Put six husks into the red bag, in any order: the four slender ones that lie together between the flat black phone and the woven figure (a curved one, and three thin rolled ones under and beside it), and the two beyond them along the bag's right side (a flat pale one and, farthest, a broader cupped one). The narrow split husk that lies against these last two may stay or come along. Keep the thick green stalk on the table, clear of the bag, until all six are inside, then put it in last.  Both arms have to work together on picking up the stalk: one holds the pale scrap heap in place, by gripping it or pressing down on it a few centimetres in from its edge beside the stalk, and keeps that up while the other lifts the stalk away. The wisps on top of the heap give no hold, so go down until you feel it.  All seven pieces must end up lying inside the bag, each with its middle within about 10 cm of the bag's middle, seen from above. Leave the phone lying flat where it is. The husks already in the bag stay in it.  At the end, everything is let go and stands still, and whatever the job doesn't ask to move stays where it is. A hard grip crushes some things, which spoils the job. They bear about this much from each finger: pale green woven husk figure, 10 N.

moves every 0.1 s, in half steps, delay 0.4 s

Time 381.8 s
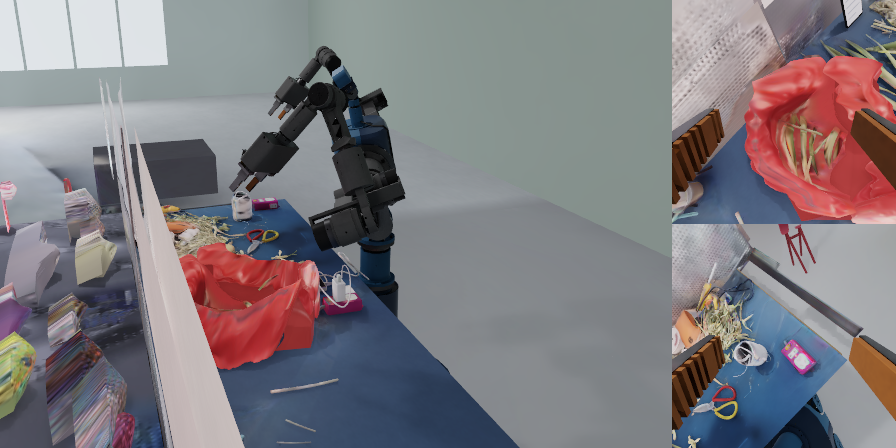C520 R439617879437577499542536584068 L438615631435576505539528588068 E500534

hold
E650619
E650619
E606576
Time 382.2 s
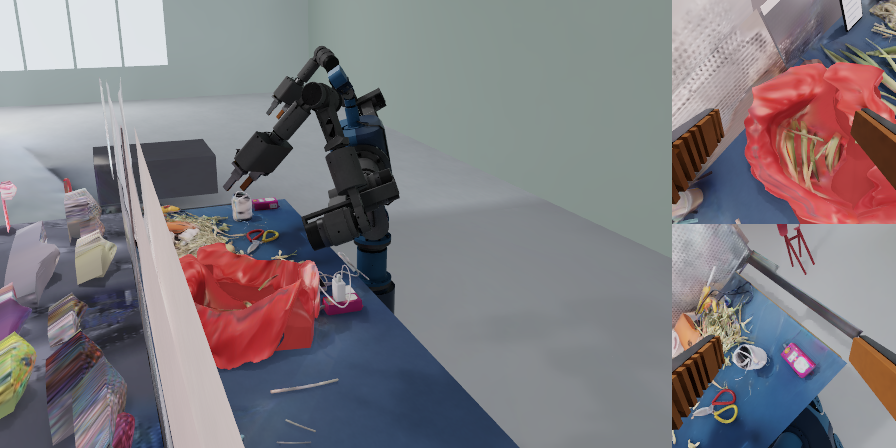C520 R438617879437577499542536583068 L436615632435576505539528588068 E506539

E536520
hold
hold
hold
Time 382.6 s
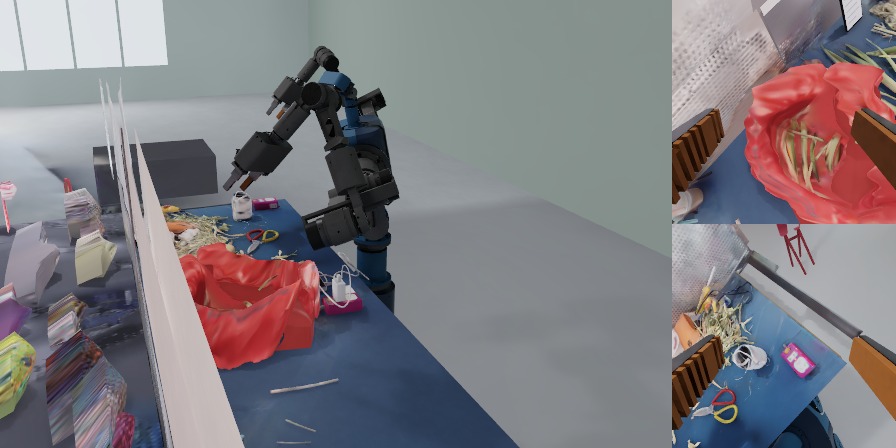C520 R438617879437577499542536583068 L436615632435576505539528588068 E525555

L497504505497502498500
L487518520488510493500
L474538538476520486500
L465562558467530481500
L462588580462542474500
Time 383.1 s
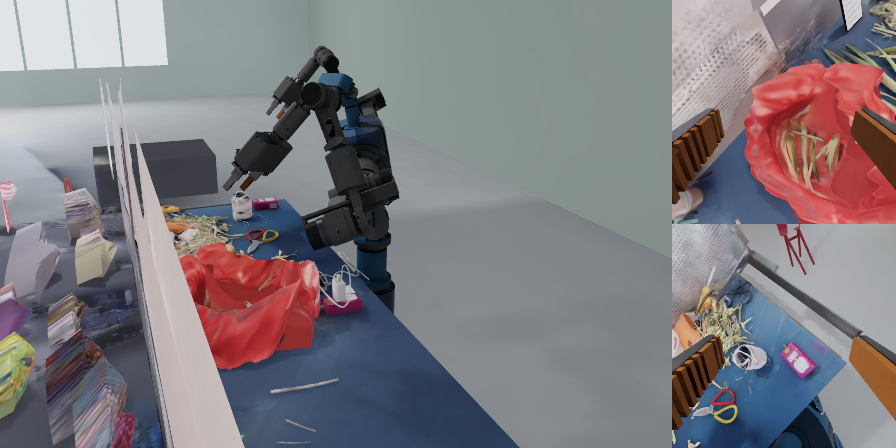C520 R438617879437577499542536583068 L436615632435576505540528587068 E530558

L468614597459552468500
L483638612460562466500
L503652621465568464500
L530666627471572461500
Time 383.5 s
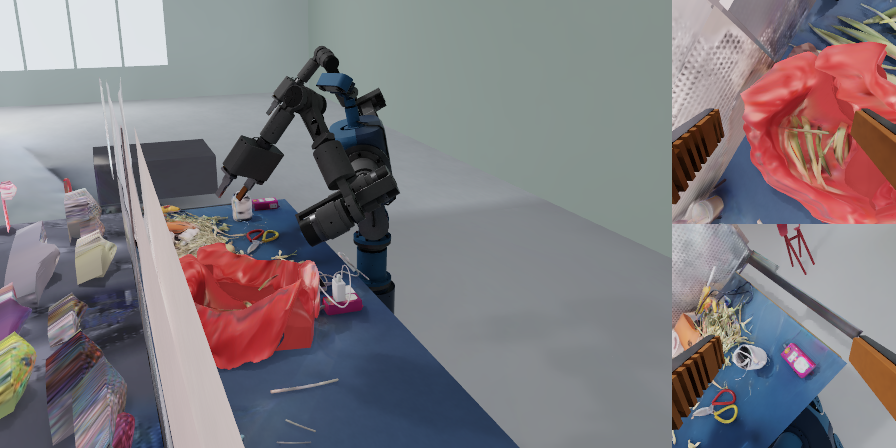C520 R437617879437577499542536583068 L429628644447585500562539568068 E530558

L559664627480572459500
L582652620488570461500
L594632606495564465500
L593602584500552472500
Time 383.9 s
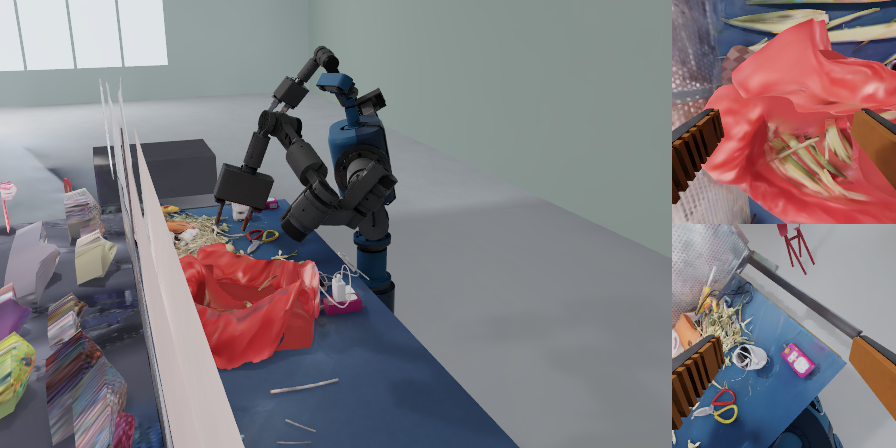C520 R438617879437577499542536583068 L429659669471595496594530517068 E530558

L576570561500538479500
L547538535501522487500
L520514514501508494500
L503502502
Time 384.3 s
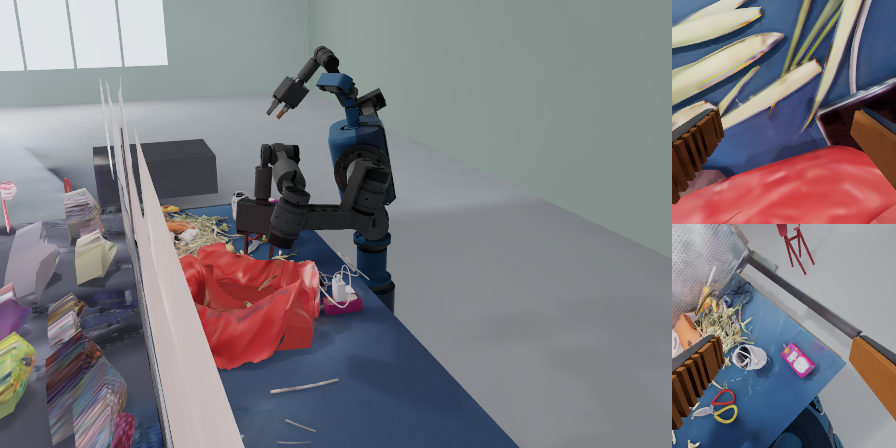C520 R438617880437577499542536583068 L447688692495600499595505470068 E530558

hold
hold
hold
L503516502
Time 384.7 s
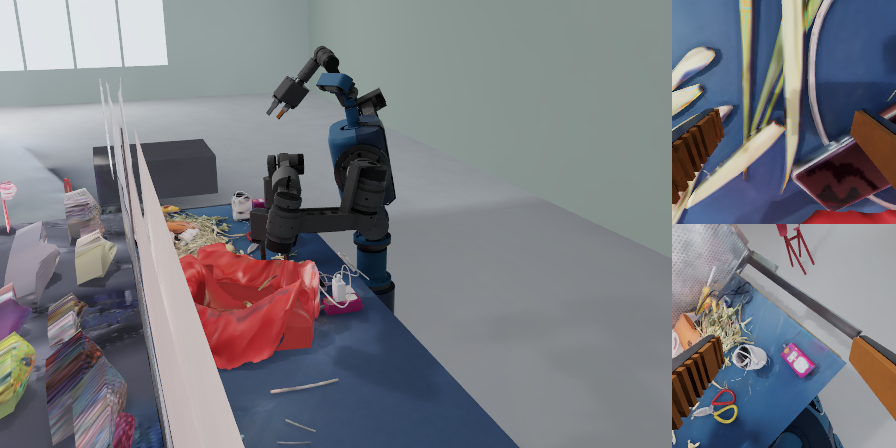C520 R438617880437577499542536583068 L453692696500600500592499460068 E530558

L512542507500496500500
L514544508
L509522505
L502504501
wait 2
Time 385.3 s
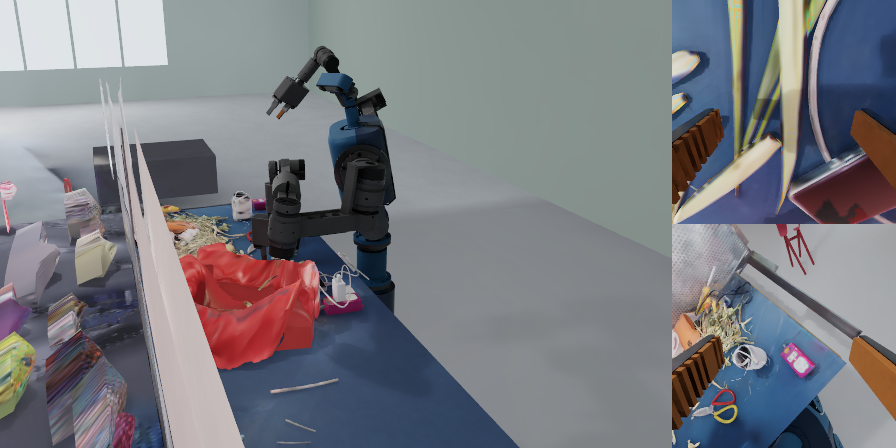C520 R438617880437577499542536583068 L455699697501600500593499462068 E530558

hold
L500502500500498500460
L498504499500498500460
L498504499499500502481
L500504500499500502492
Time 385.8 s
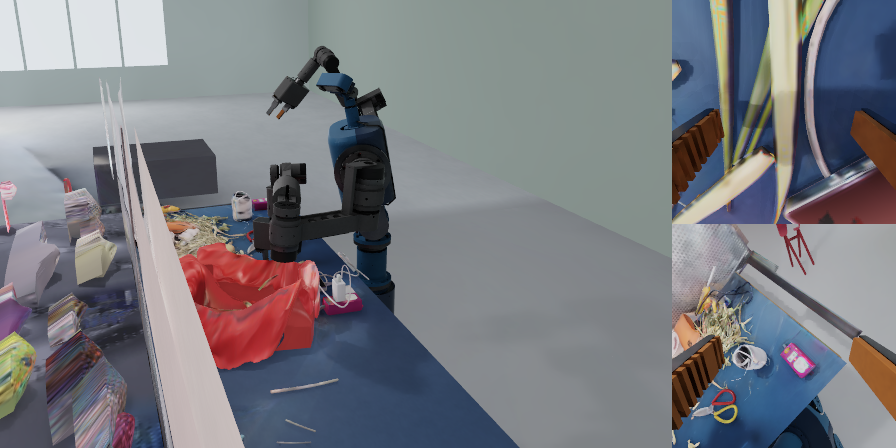C520 R438617880437577499542536583068 L455700697501600500592499462068 E530558

L500504500
hold
L500504500
L500506500
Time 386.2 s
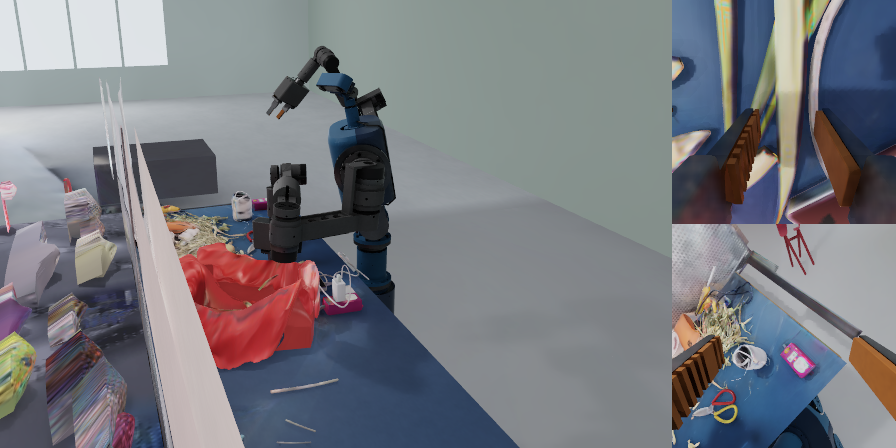C520 R438617880437577499542536583068 L455700697500600499593500462027 E530558

hold
L500502500
L500504500
hold
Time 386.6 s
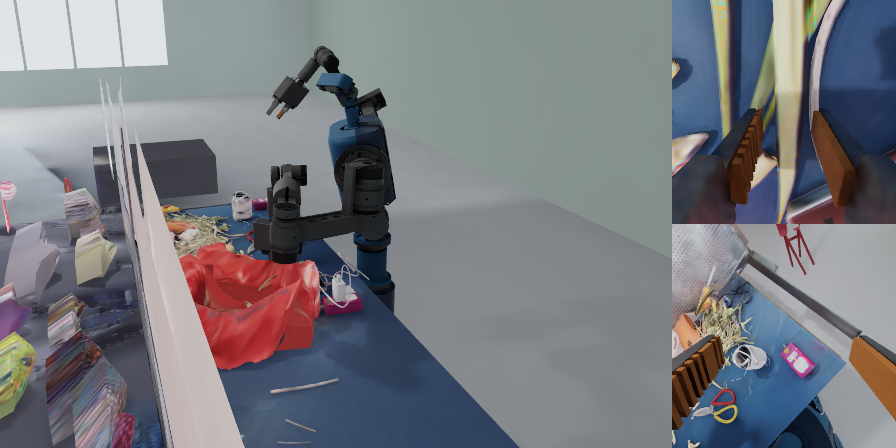C520 R438617880437577499542536583068 L455701697500600499593500462026 E530558

L500504500
L500504500
hold
L500504500
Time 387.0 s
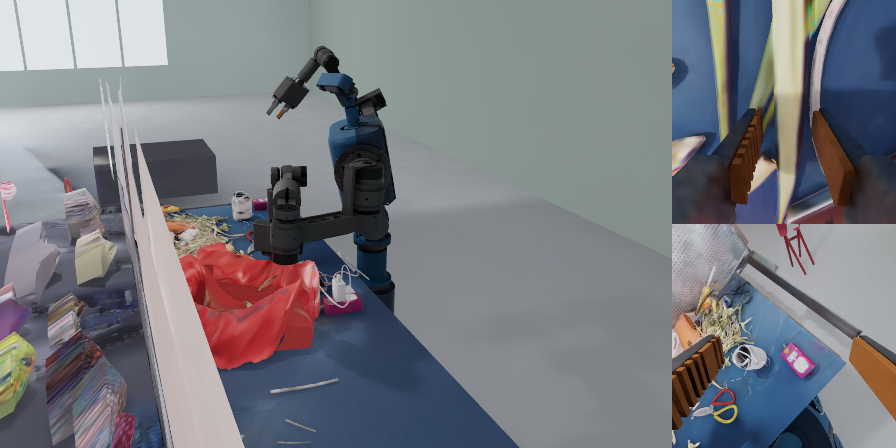C520 R438617880437577499542536583068 L455702697500600499593500462026 E530558

L500506500
hold
L500504500
L498504499
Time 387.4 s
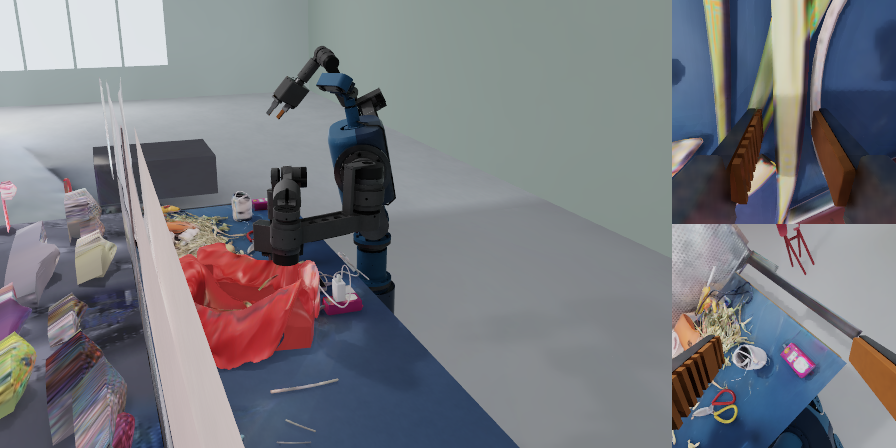C520 R438617880437577499542536583068 L455702697500600499593500462026 E530558

hold
hold
hold
L500498500
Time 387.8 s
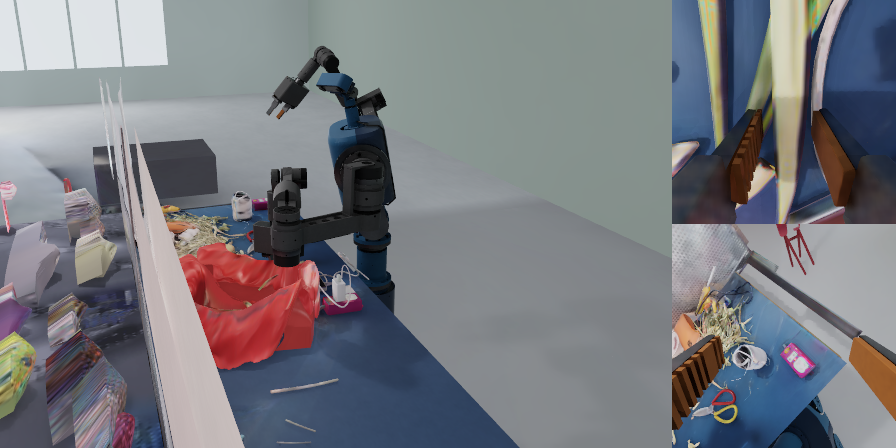C520 R438617880437577499542536583068 L455703697500600499593500462026 E530558

L500496500
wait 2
L502500501
hold
L500500500501500498495
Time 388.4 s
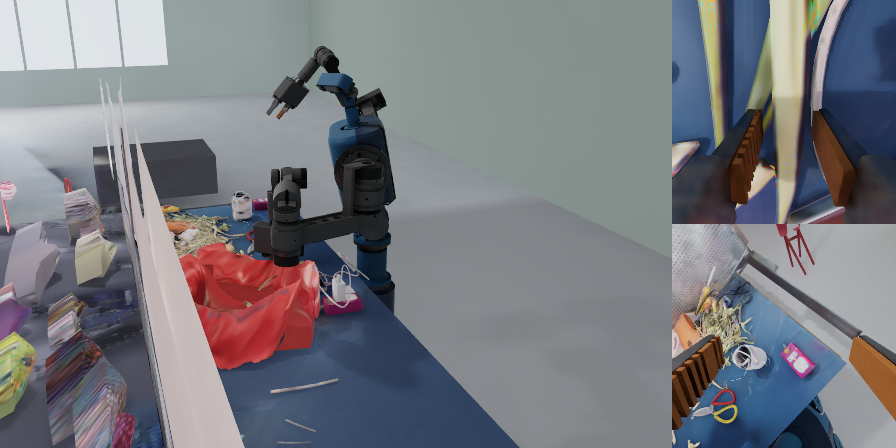C520 R438617880437577499542536583068 L455703697500600499593500462026 E530558

L500500500501500498495
L500500500500500500493
L500500500500500500493
L502500501500500500493
L500500500500500500493
L500500500500500500495
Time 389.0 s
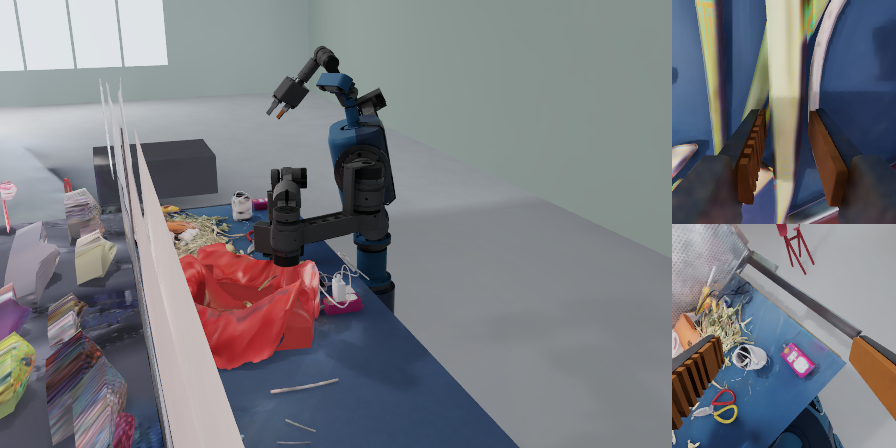C520 R438617880437577499542536583068 L455703697501600499593499462019 E530558

L500500500500500500495
L500500500500500500495
L501476503500500500507
L502450505
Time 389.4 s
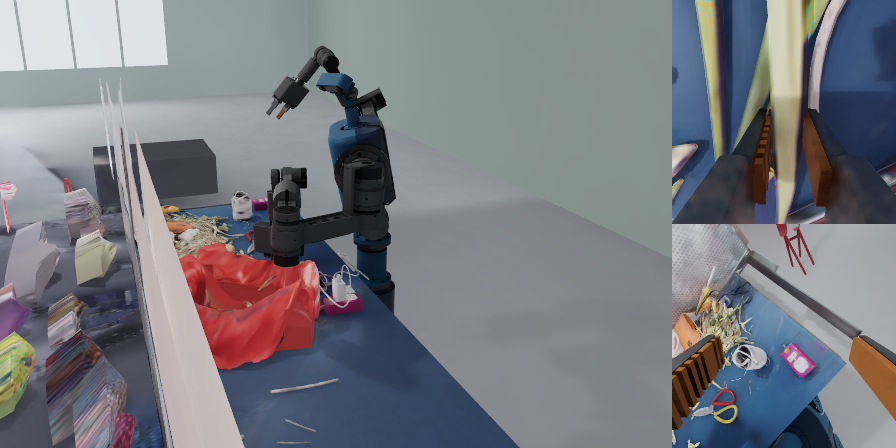C520 R438617880437577499542536583068 L455703697501600499593499462014 E530558

L503426515500512500500
L504410525500524500500
L502402508500526500500
L499402486500526500500
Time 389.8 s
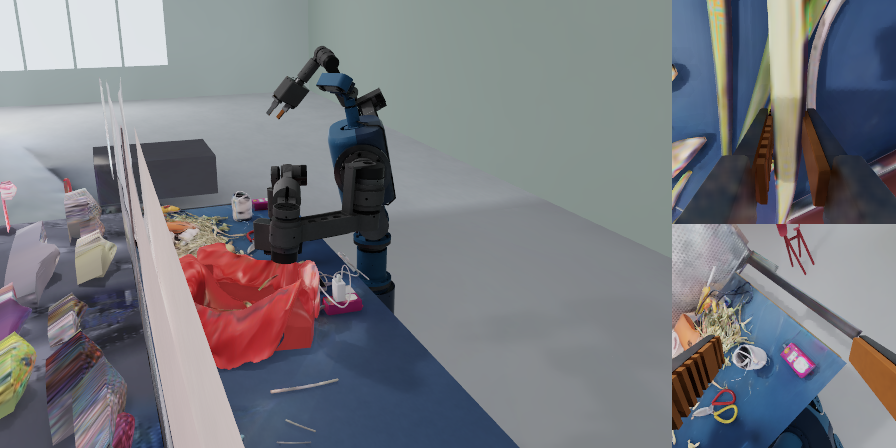C520 R438617880437577499542536583068 L455698698501600500593499462014 E530558

L492416457502524501500
L487428433502524501500
L485436421500522500500
L484438418500522500500
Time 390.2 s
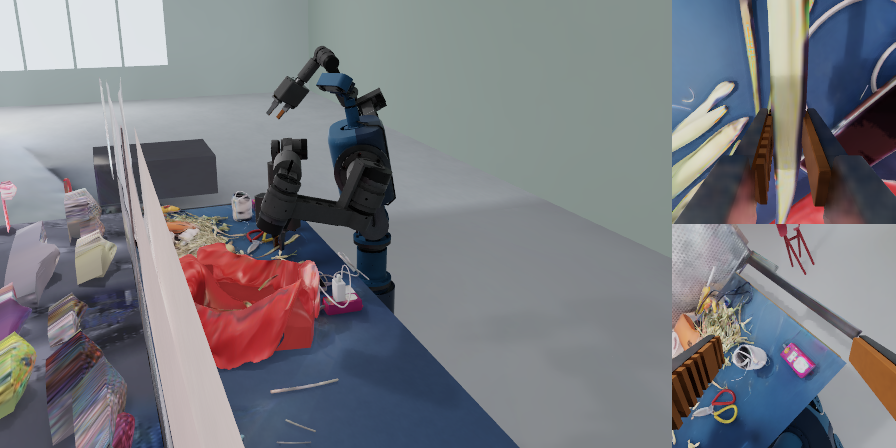C520 R438617880437577499543536583068 L456677700501600500583499444014 E530558

L485446428500520500500
L488452436502516501500
L493474464500508500500
L498496492
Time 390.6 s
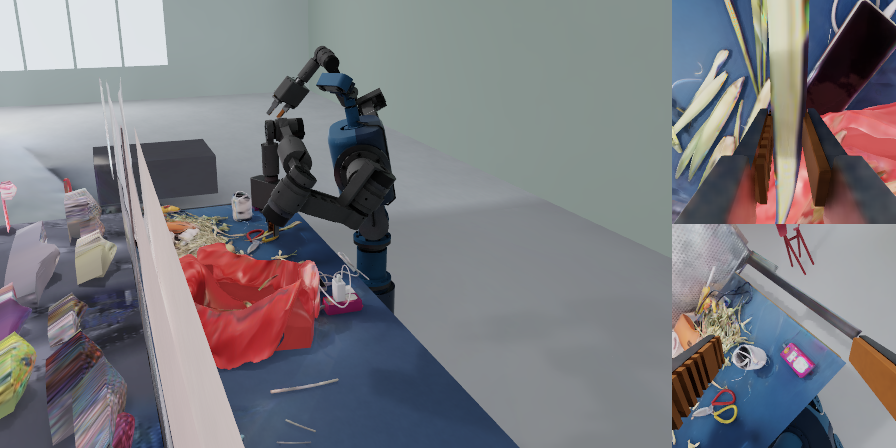C520 R438617880437577499543536583068 L452663684500600500571500429014 E530558

hold
hold
hold
L496502495502500501500
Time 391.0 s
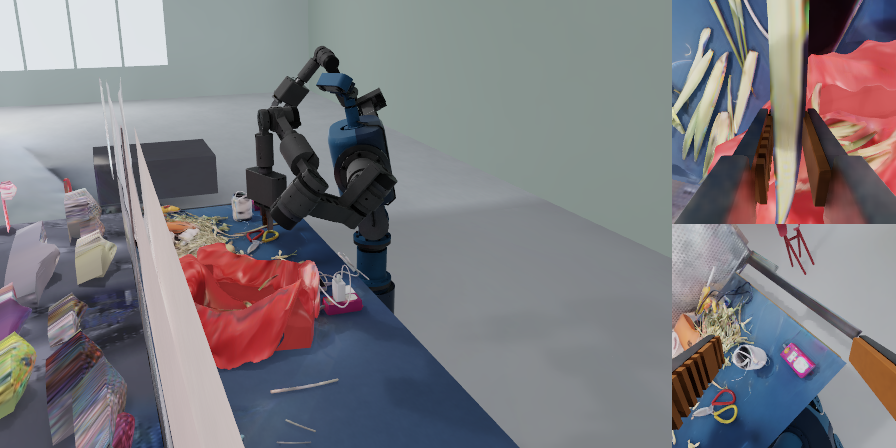C520 R438617880437577499542536583068 L451657675500600500565500424014 E530558

L483510481506502501500
L465520460508502502500
L455530438508500502500
L455542417508500502500
L462556396
L473564380499496502500
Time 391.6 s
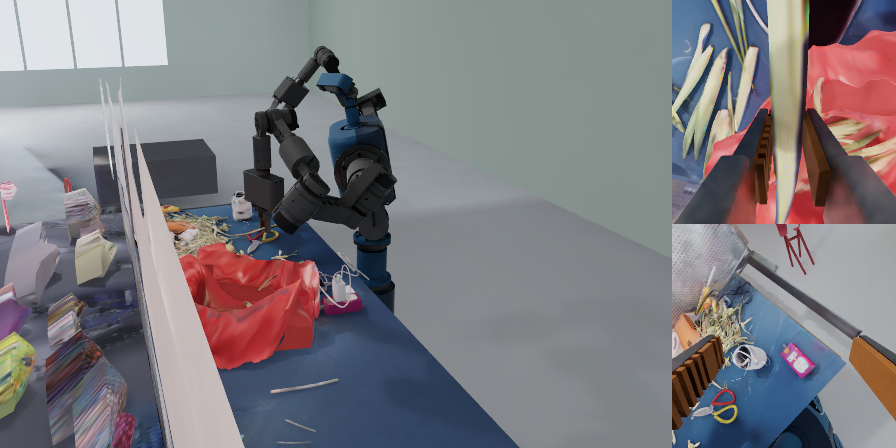C520 R438617880437577499543536583068 L447659671500600503564503423014 E530558

L490566371497496501500
L506566370495496497500
L517560384491494495500
L522544411493496496500
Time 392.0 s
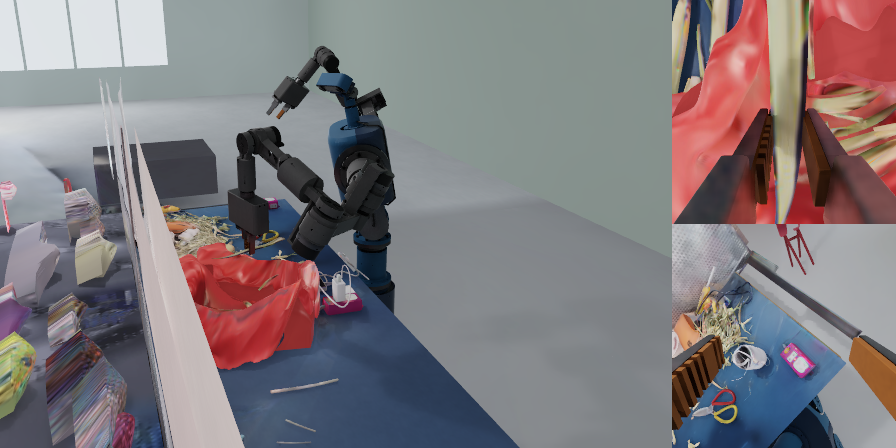C520 R438617880437577499543536583068 L439670649498600506563506423014 E530558

L518524448495498497500
L507510479
L502502497
hold
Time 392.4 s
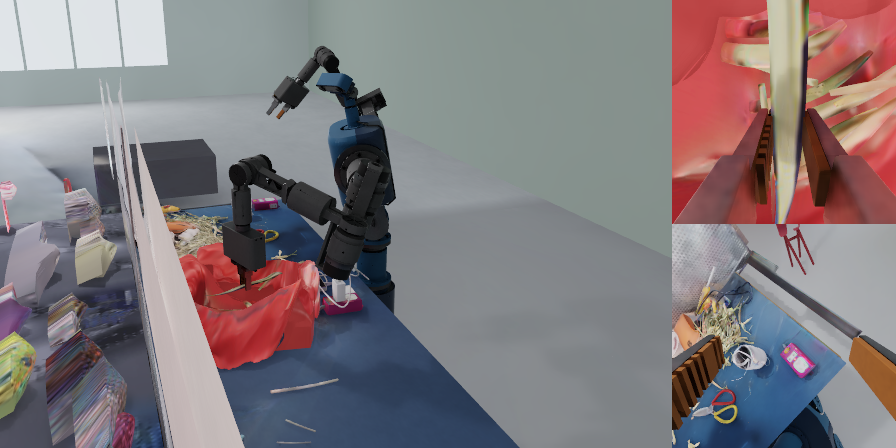C520 R438617880437577499543536583068 L441682626500600501565501424014 E530558

hold
hold
L498512499
L498524499
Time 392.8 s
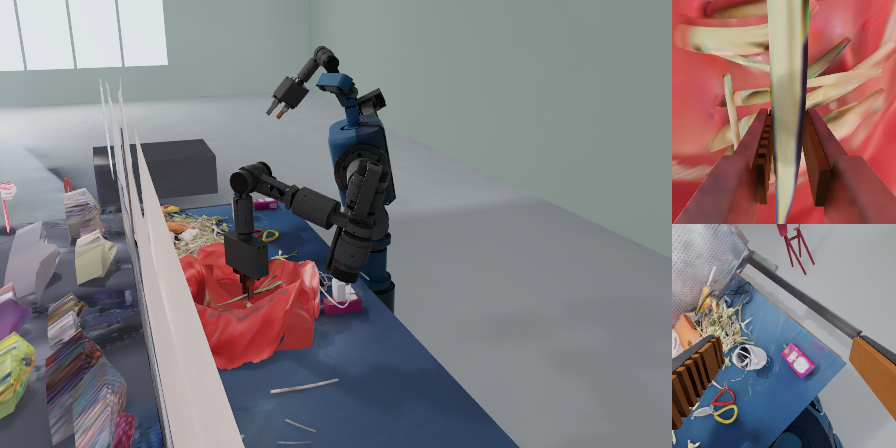C520 R438617880437577499542536583068 L443683623501600500566500424014 E530558

L500528500
L500528500
L498528499
L500518500
L500510500
L500508500
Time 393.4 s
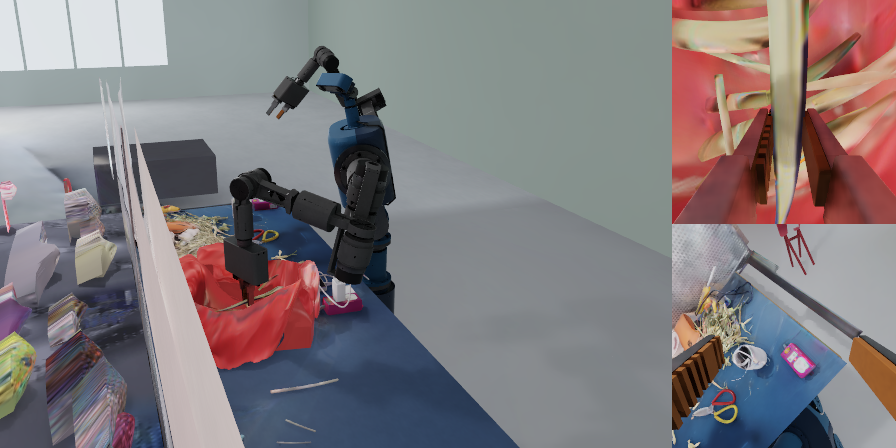C520 R438617880437577499542536583068 L442689623501600500566500425014 E530558

L500504500502500501529
L500502500502500501529
L500500500500500500508
hold
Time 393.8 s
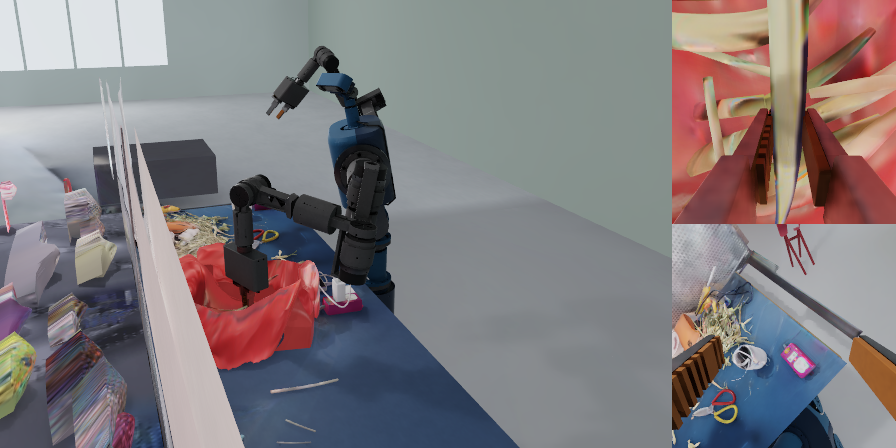C520 R438617880437577499542536583068 L442692623501600500566500425014 E530558

hold
hold
L500472500
L501444498
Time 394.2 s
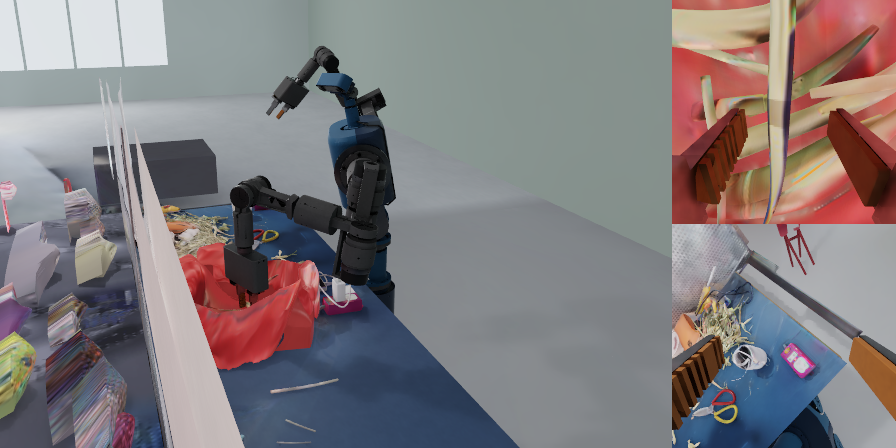C520 R438617880437577499542536583068 L442692622500600501566500425043 E530558

L500416512499498502500
L502398524500496500500
L504402550500496500500
L505416572499494502500
L510428584500496500500
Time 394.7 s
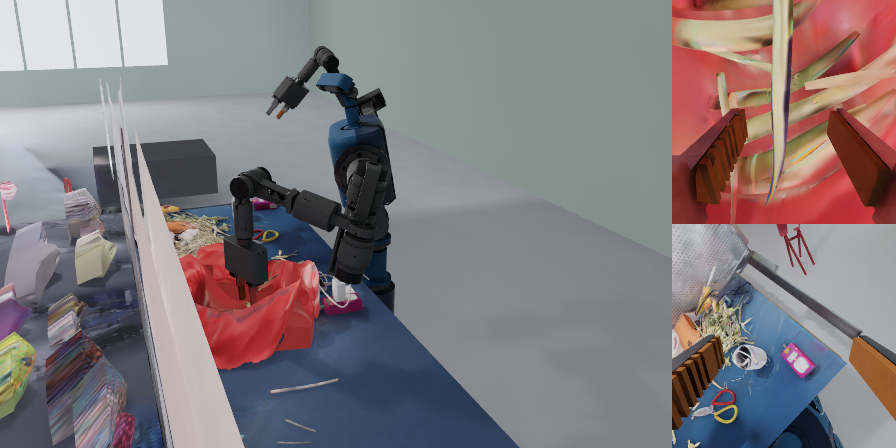C520 R438617880437577499542536583068 L442682624500600500566500425043 E530558

L508432592500496500500
L508434592500496500500
L510434593499496502500
L509440586
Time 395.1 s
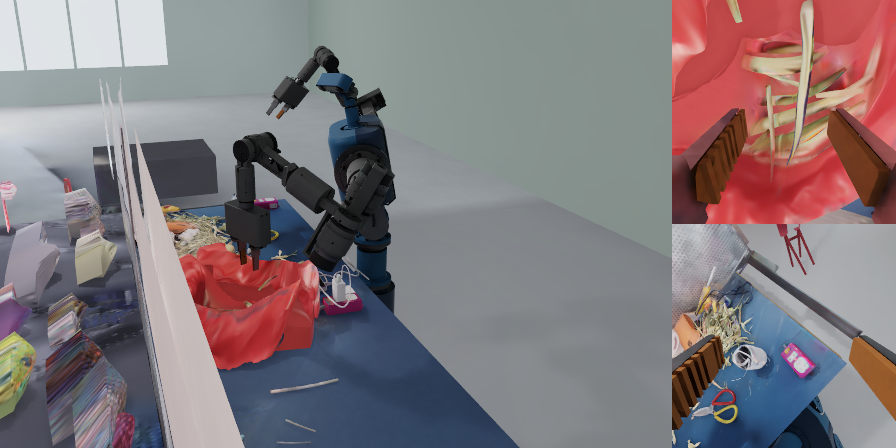C520 R437617880437577499542536583068 L444663638500600501570501429043 E530558

L508446576500498500500
L504472541
L500496509
hold
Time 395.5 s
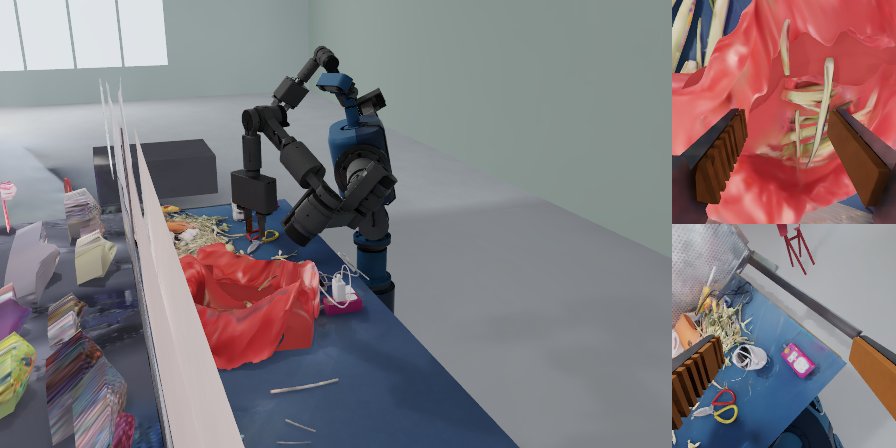C520 R437617880437577499542536583068 L446649657500600501573501431043 E530558

hold
hold
L495512509497498501500
L482548529493494501500
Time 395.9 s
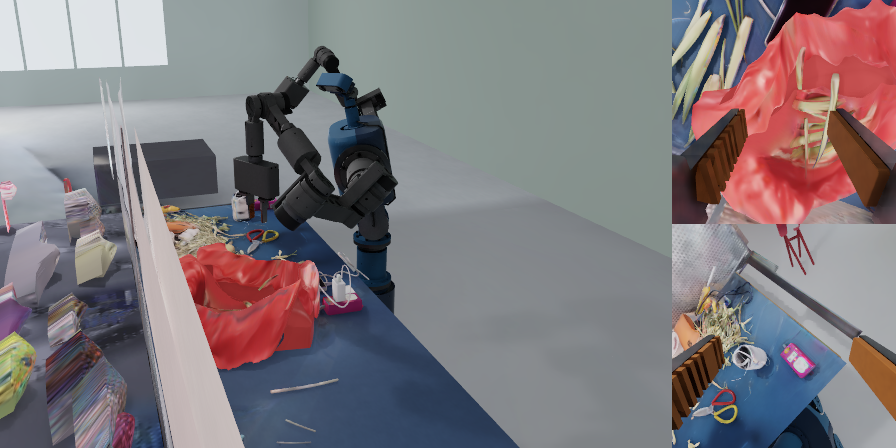C520 R438617880437577499542536583068 L446645662500600501574501432043 E530558

L470592557488494500500
L474626582488496500500
L493650606493500501500
L519650621502506501500
L543636623508510498500
L555604607512510495500
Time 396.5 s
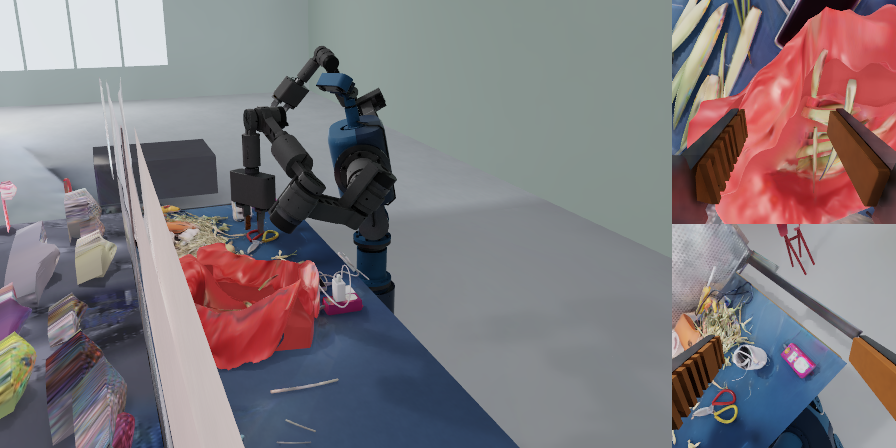C520 R437617879437577499542536583068 L441663673499600494577497437043 E530558

L541560569509506496500
L516520525
L504504505
hold
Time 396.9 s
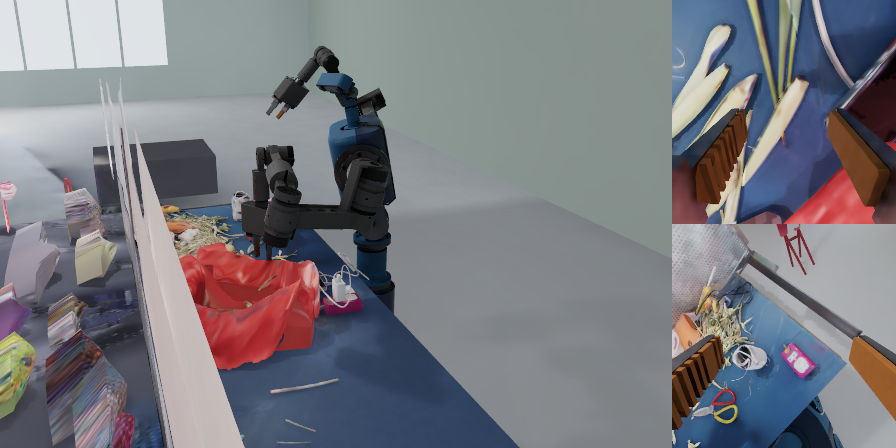C520 R438617880437577499542536583068 L448691698500600498574499433043 E530558

hold
hold
L498518499
L497550496
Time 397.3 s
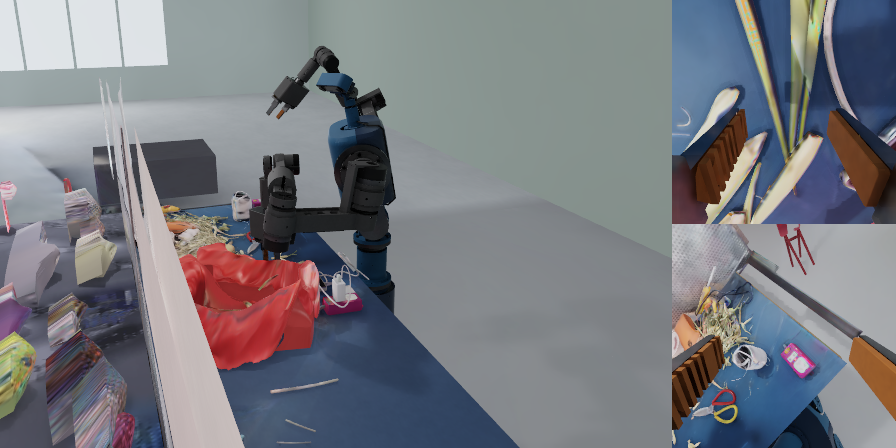C520 R438617880437577499542536583068 L450694701501600500574500433043 E530558

L500556496
L502528497
L501506498
hold
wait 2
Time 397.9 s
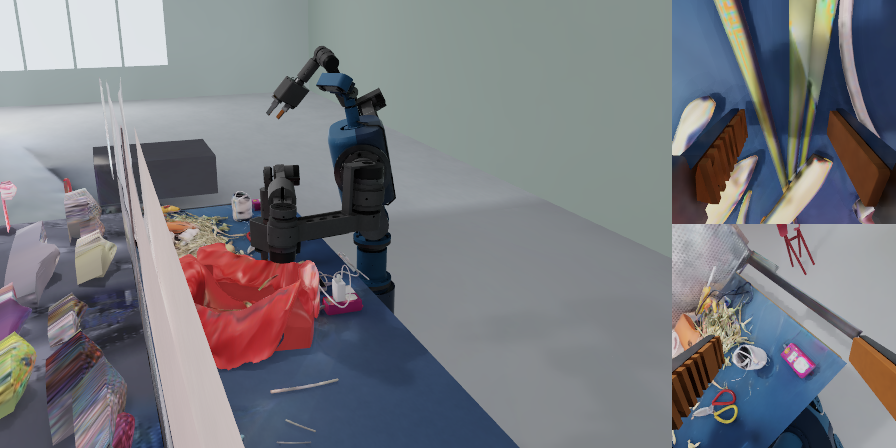C520 R438617880437577499542536583068 L450703700501600499574499433043 E530558

L499502502
L499504502
L499504502
L499504502
L499504502
hold
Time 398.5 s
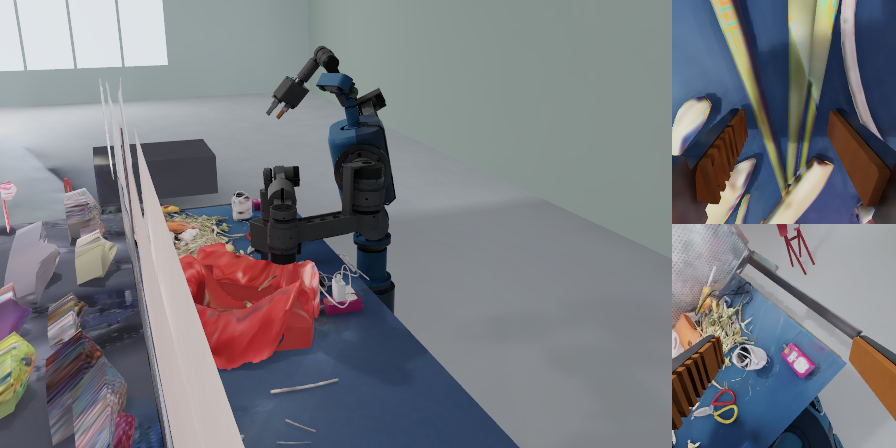C520 R438617880437577499542536583068 L450703700501600499574499433043 E530558

L500502500
L500504500
hold
L500504500
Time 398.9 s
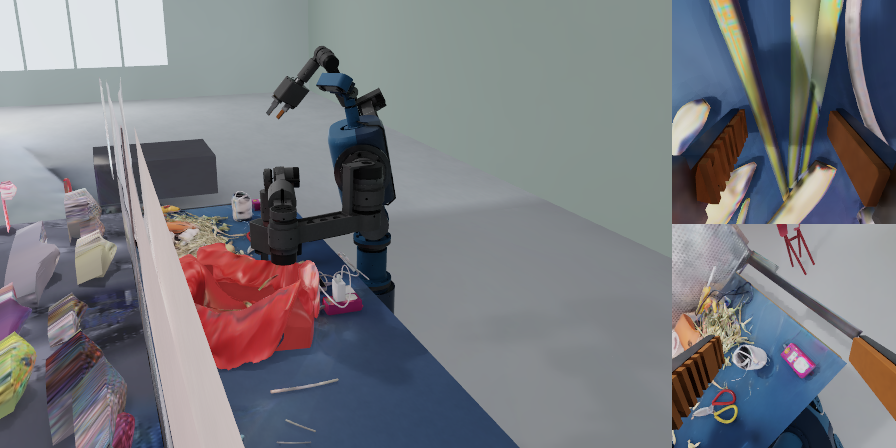C520 R438617880437577499542536583068 L450704700501600499574499433043 E530558

L500506500
L500500500
hold
hold
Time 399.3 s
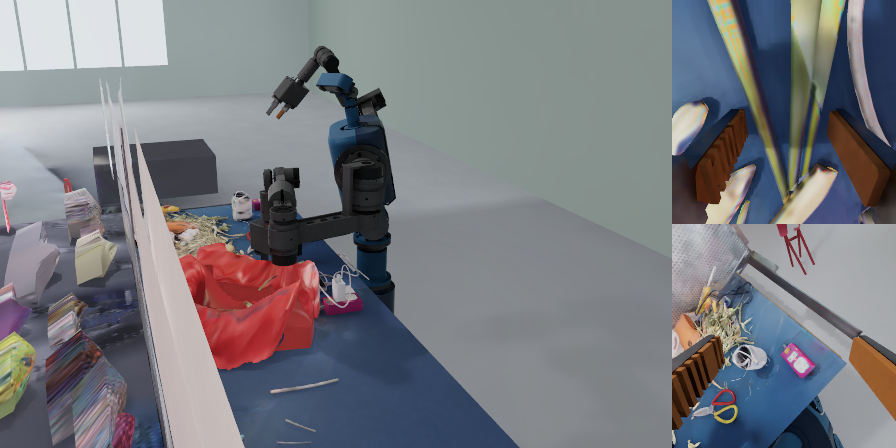C520 R438617880437577499542536583068 L450704700501600499574499433042 E530558

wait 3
L500502500500500500495
L500502500500502500495
L500502500500502500495
L500502500500500500495
L500502500500500500495
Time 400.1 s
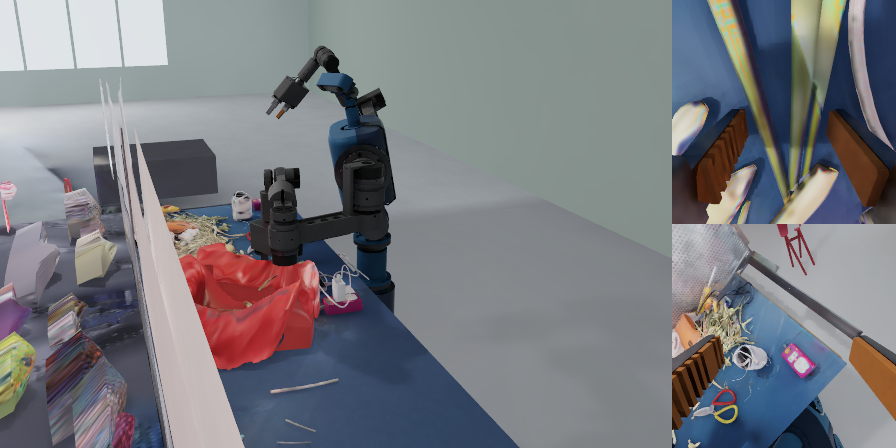C520 R438617879436577499542536583068 L450704700500600500574499432040 E530558

L500502500500500500495
L502502501500500500495
L500502500500500500495
L500502500501500498495
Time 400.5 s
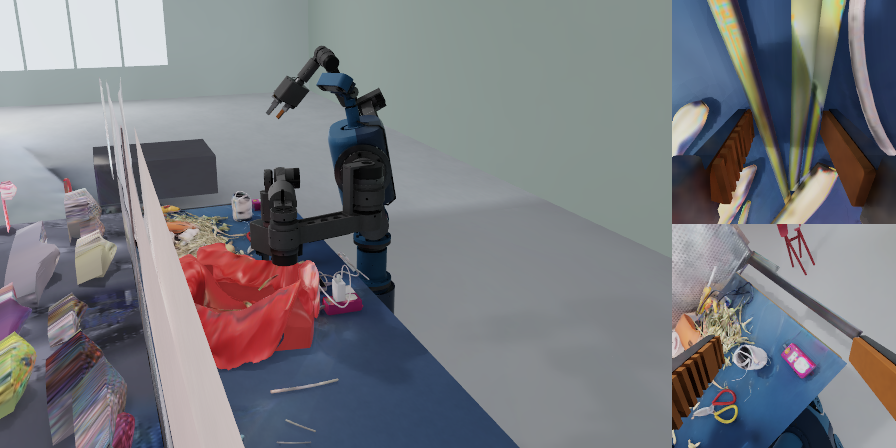C520 R438617879436577499542536583068 L449704700500600500573500432034 E530558

L502502501501500498495
L501502498500500500495
L500502500500500500495
L500500500500500500495
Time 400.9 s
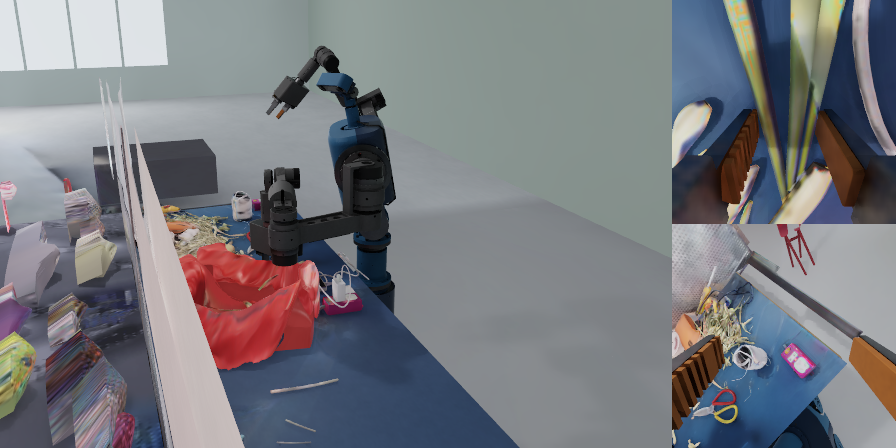C520 R438617879436577499542536583068 L449704701500600500573500432028 E530558

L503500502500500500495
L502500501501500498495
L500502500501500498495
L500502500500500500495
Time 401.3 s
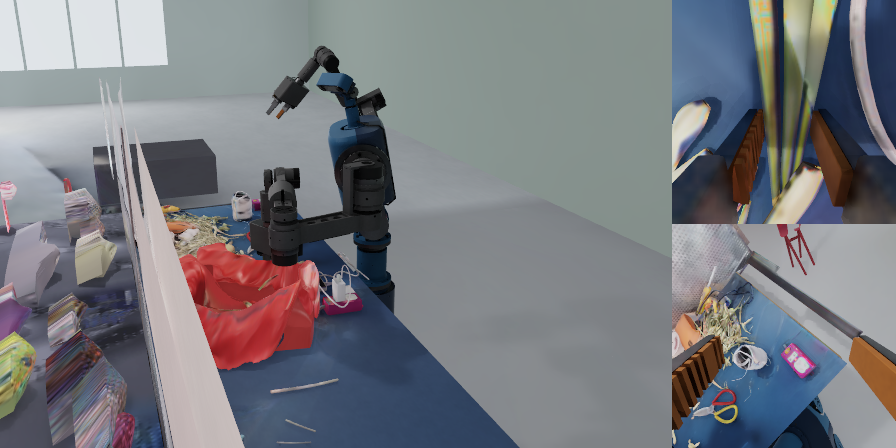C520 R438617879436577499542536583068 L449704700500600500573500432023 E530558

L502500501500500500495
L508494507506500494507
L511490513510500490500
L517482519515500486500
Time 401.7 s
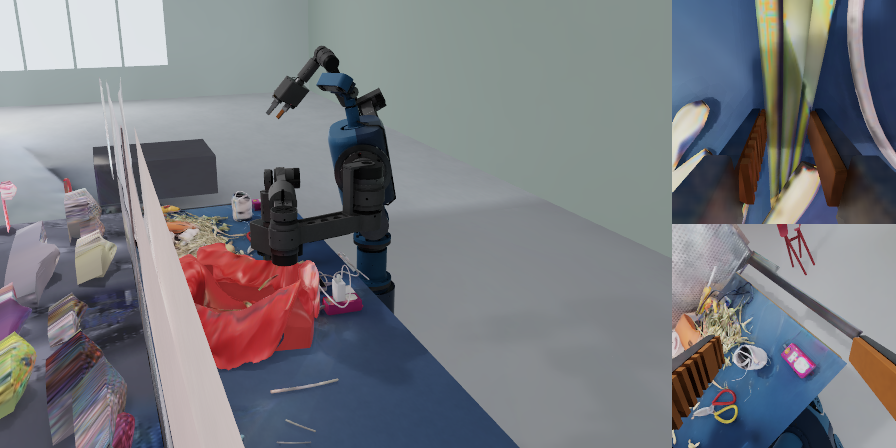C520 R438617879436577499542536583068 L450704700500600500574500432021 E530558

L521476523517500482500
L523474524521500480500
L525470528524500477500
L513438514510502490500
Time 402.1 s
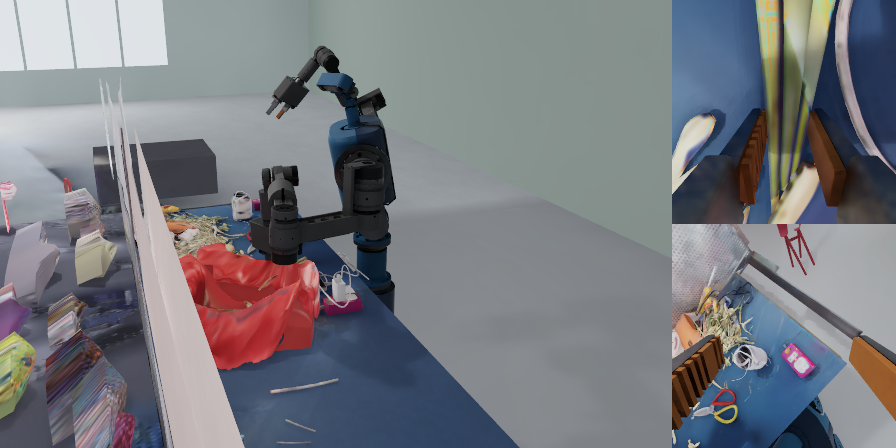C520 R438617879437577499542536583068 L452701703507599507573500432021 E530558

L502410501497506505500
L496404479492508509500
L492404461490510510500
L487416438491508511500
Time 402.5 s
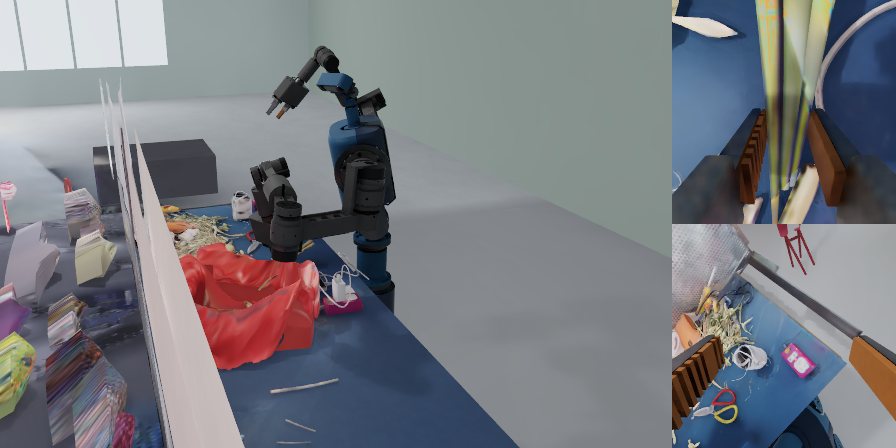C520 R438617879437577499542536583068 L456692708519596520572500431021 E530558

L483430419491508511500
L484436415491508511500
L484438413491508511500
L483438412492508509500
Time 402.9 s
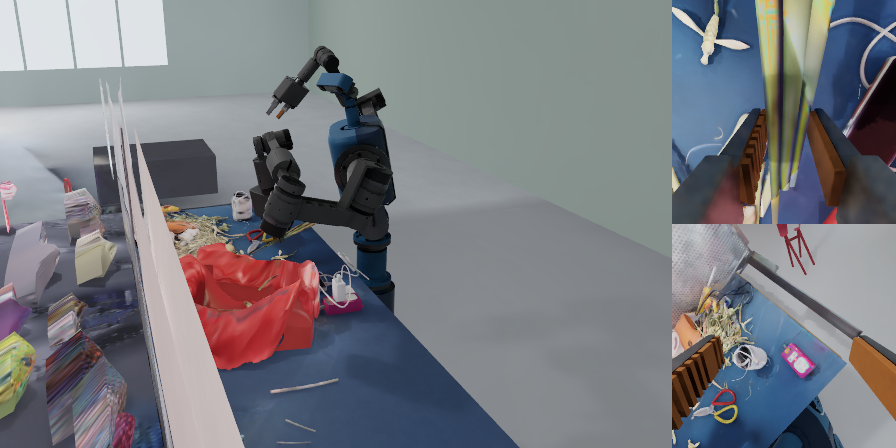C520 R438617880437577499542536583068 L455672700513598513567501426021 E530558

L483440415491506509500
L486446423492506509500
L486450430493506508500
L492474461
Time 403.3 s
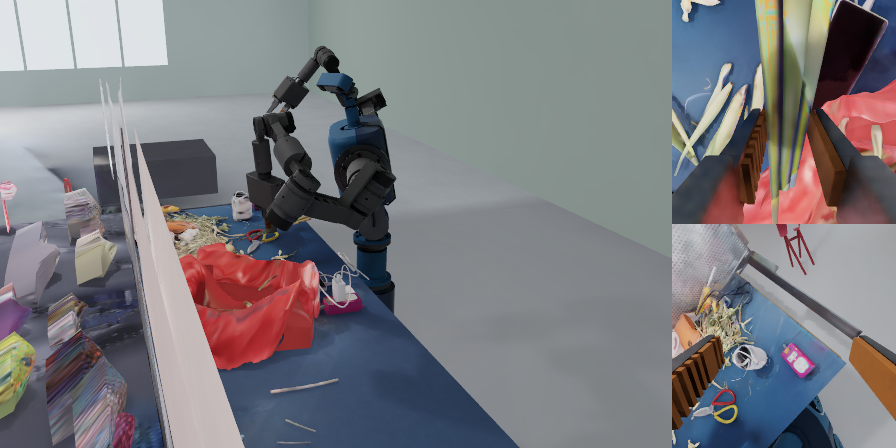C520 R438617880437577499542536583068 L451659681506600506561501421021 E530558

L499494490
hold
hold
L492508493502500501500
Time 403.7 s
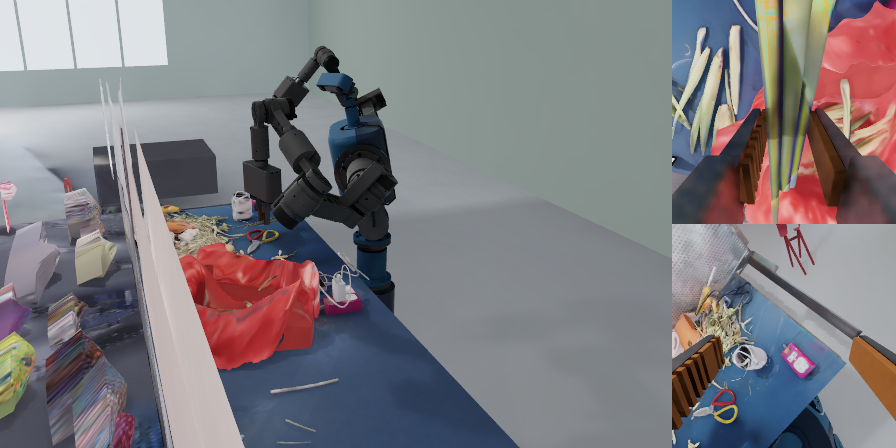C520 R438617880437577499542536583068 L449649667501600500558500419021 E530558

L474528472506500501500
L459556443509500500500
L457582414508500502500
L464600388
L485606372498496499500
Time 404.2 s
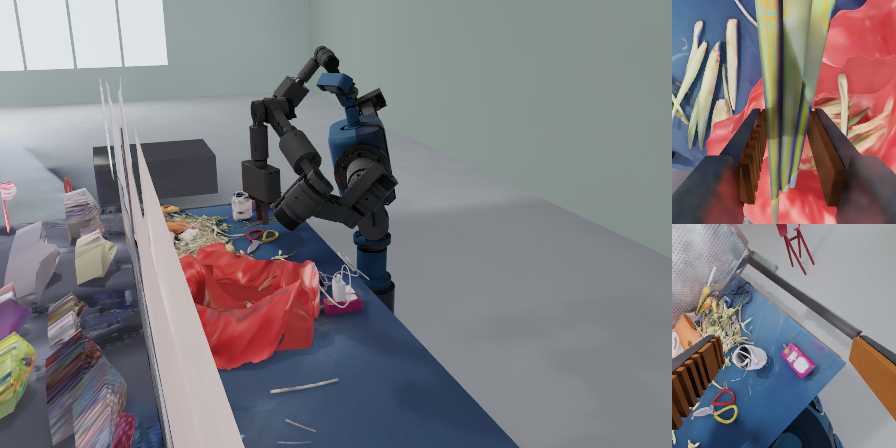C520 R438617880437577499542536583068 L447651665500600502558502418021 E530558

L506598375492494498500
L517582392490496497500
L517548434495498497500
L508518473
